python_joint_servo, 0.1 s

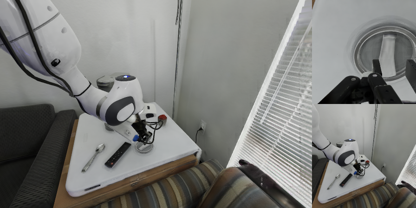R joints -9 50 4 -98 -6 161 3, 710 -62 52, 22 -2 -98, 9 100 0, 36. Camera 338 -370 500, 76 48 -45, 55 -83 3
arm.servo_j([-0.150, 0.879, 0.062, -1.711, -0.097, 2.819, 0.052])
arm.gripper.move(0.036)

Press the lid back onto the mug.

arm.servo_j([-0.130, 0.937, 0.041, -1.673, -0.094, 2.862, 0.084])
